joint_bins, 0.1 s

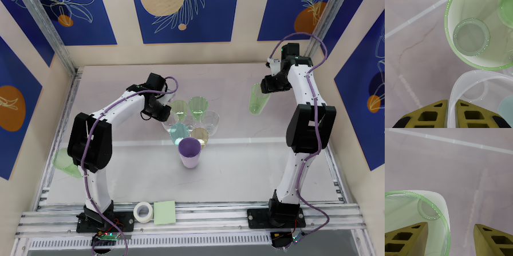R joints -7 119 108 -57 -7 -14, 488 -342 137, 38 8 -92, 17 -99 -1, 41. L joints -24 112 87 -44 5 6, 405 105 80, 28 -21 -94, -51 -86 4, 5. Camera -177 -15 948, 51 0 -86, -2 -100 -2

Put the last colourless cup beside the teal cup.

128 128 128 128 128 128 113 128 128 128 128 128 128 0
